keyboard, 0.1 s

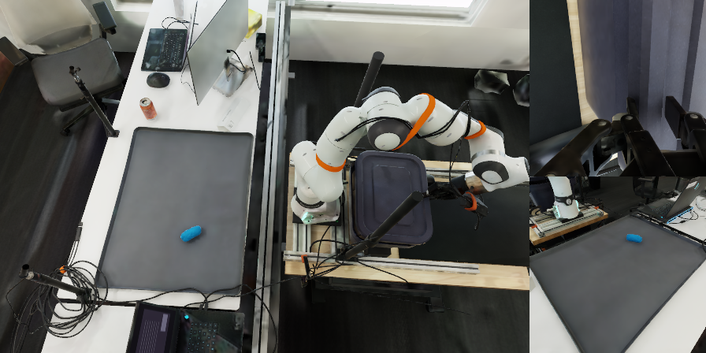R 658 1227 534, -56 83 5, -82 -56 7, 32. Camera 1485, 1 89 45, 100 -1 0

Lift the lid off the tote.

> d7 f3 s1 x32
